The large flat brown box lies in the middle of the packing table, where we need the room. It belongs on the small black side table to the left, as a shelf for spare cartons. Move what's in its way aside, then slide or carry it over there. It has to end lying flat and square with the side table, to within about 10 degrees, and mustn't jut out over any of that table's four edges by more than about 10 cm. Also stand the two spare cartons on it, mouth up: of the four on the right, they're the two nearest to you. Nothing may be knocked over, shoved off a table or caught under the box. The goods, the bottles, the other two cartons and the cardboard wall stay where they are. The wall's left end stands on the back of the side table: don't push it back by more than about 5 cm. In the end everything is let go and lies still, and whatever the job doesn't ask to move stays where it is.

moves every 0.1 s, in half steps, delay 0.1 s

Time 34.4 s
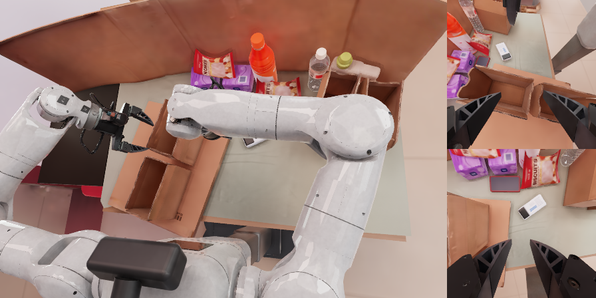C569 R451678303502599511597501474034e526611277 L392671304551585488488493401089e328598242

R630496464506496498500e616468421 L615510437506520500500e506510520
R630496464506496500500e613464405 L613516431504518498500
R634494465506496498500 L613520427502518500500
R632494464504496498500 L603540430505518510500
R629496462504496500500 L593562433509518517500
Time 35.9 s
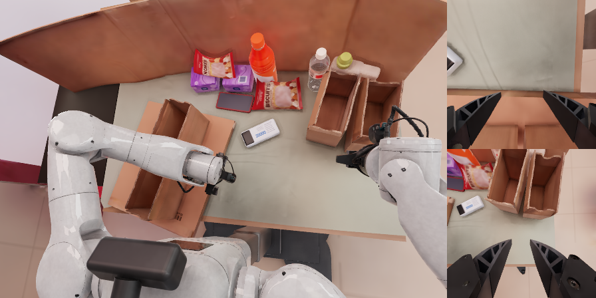C569 R543676278499596527599503490034e565606187 L431727278488599503469499405089e378611289

R594492467497494492500e468412472 L500500506
R554494478496498494500e483454487 Le516484503
R517496493 Le516484503
L500498506
hold
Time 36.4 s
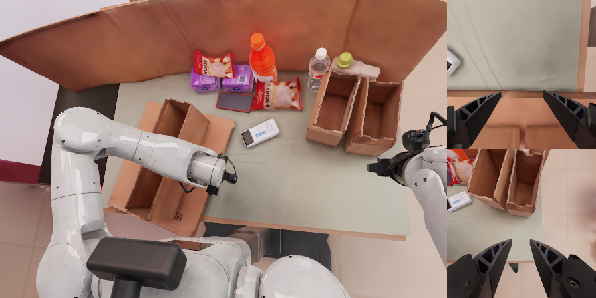C569 R557675273502597526600500493034e560591182 L431728279487599505468500405089e383609290

hold
hold
hold
hold
hold
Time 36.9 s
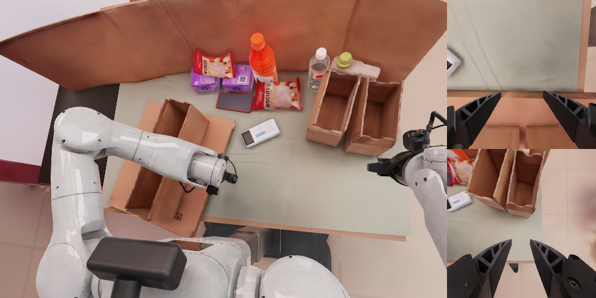C569 R557675273502597526600500493034e560591182 L431728279487599505468500405089e384609290

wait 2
L496528500
L492556501
L484570497
L482568497e534524503
L474544500e528500504
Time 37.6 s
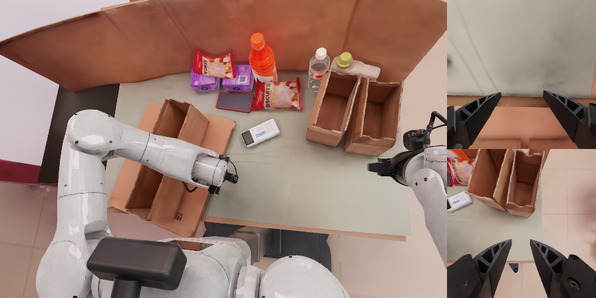C569 R557675273502597526600500493034e560591182 L430739280488599505468501405089e385614290

L465518509
L461504517
L459500517500500504500
L438500525500496506500e492472501
L413500537503494510500e484470497
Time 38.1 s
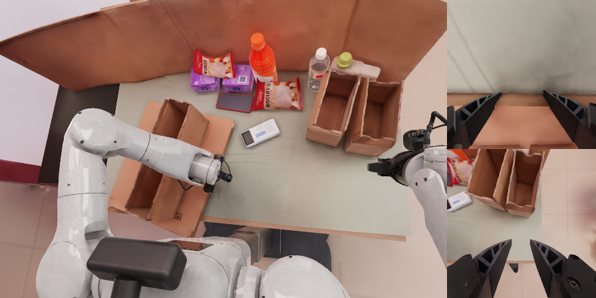C569 R557675273502597526600500493034e560591182 L422743282488599505467501405089e386612290

L389498547503494516500
L393498546503494512500
L391498547505494512500
L387498547505492514500
L389498545503492512500
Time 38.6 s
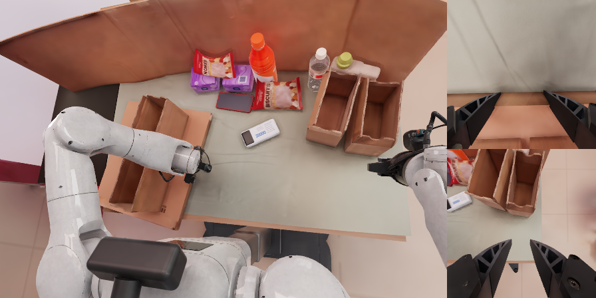C569 R557675273502597526600500493034e560591182 L398743293479597507471500404089e380606289

L389498543503492512500e451496486
L387498543505494514500e447500484
L389500539503492512500
L390500535501492512500
L387498537503492512500
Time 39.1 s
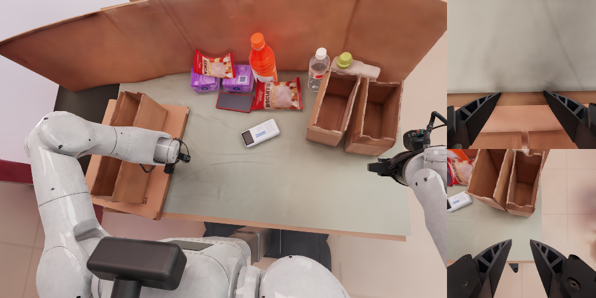C569 R557675273502597526600500493034e560591182 L375743302471595508475500403089e372604287

L387498537505492512500e461508485
L384498535505492512500e459512483
L386500531503492512500
L386500527501492512500
L386500527503492512500
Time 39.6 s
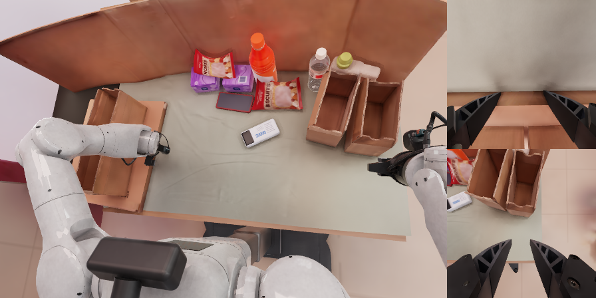C569 R557675273502597526600500493034e560591182 L347743313462592509481501402089e364606283

L386500525503492514500e467526483
L383500523503492514500e466532481
L385502521503490512500
L385500519501492512500
L383500519501492512500
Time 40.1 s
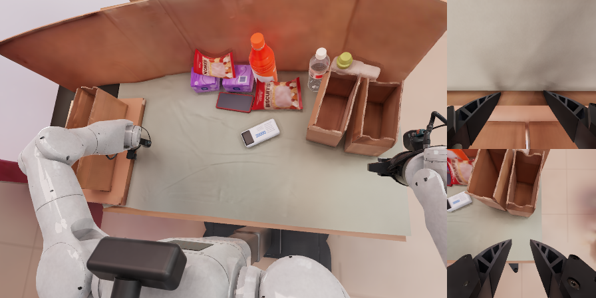C569 R557675273502597526600500493034e560591182 L321743321454588509487503401089e359614280

L381500517501492512500
L383500515501492514500e482564477
L394500510501492512500e486568475
L406504503501492510500
L439502495501494508500
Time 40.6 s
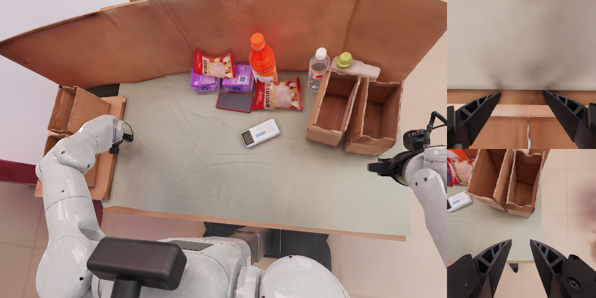C569 R557675273502597526600500493034e560591182 L295742328447584508492504400089e356626277

L475504490
L495504492
L495502492
L495502492
L496500494
L496500494
L496500494
L498500494
L498500494
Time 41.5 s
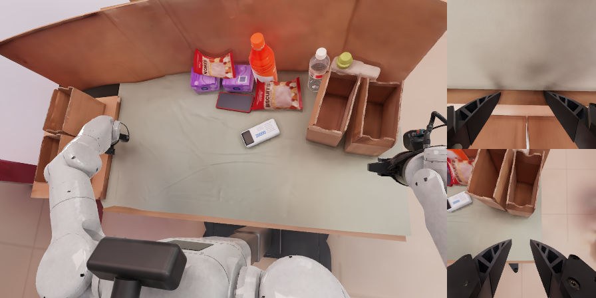C569 R557675273502597526600500493034e560591182 L290743328444583507493504400089e357631276

L498500496
hold
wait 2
L524492500
L550486498
L580470502
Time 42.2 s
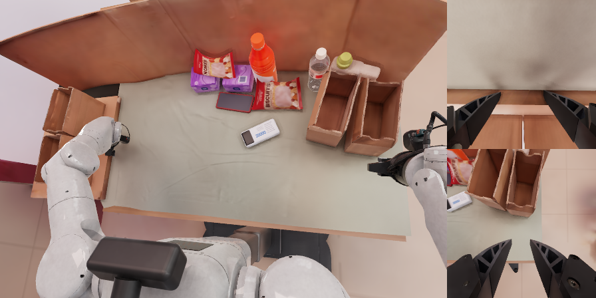C569 R557675273502597526600500493034e560591182 L292742325443582505495503400090e356627276

L593454505
L592440503
L591432503e483412493
L577440504e483432487
L565454505504502494500
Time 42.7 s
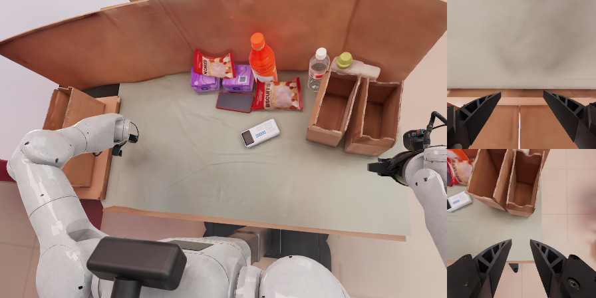C569 R557675273502597526600500493034e560591182 L311730322443582505494502400090e354609278

L537476505
L517490509
L509498507
L509498507
L509500507
L509500507
L508500505
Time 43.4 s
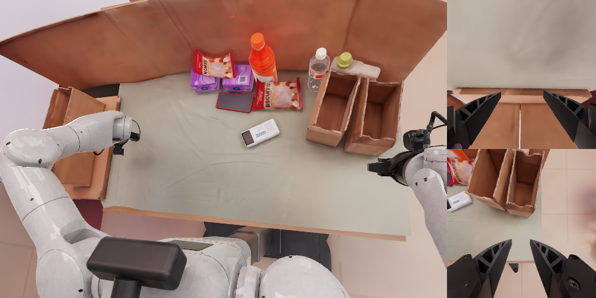C569 R557675273502597526600500493034e560591182 L316725322444583506494503400090e353603277

L506500504
L504500504
hold
hold
hold
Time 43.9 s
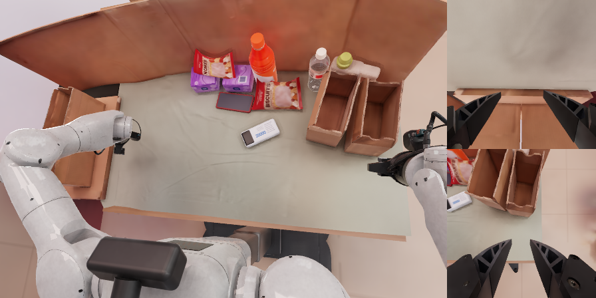C569 R557675273502597526600500493034e560591182 L317725323444583507494504400090e353603277

hold
hold
hold
hold
hold
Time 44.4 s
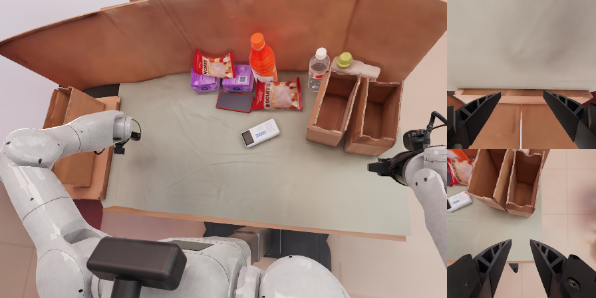C569 R557675273502597526600500493034e560591182 L317725323444583507494504400090e353603277

hold
hold
hold
hold
hold
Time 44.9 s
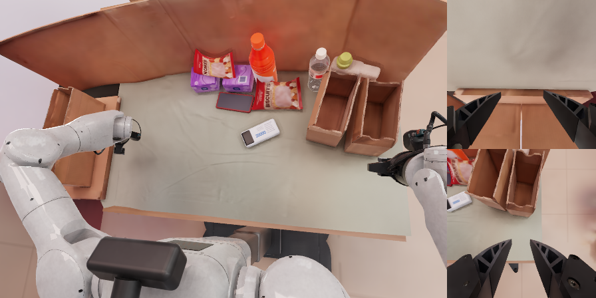C569 R557675273502597526600500493034e560591182 L317725323444583507494504400090e353603277

done
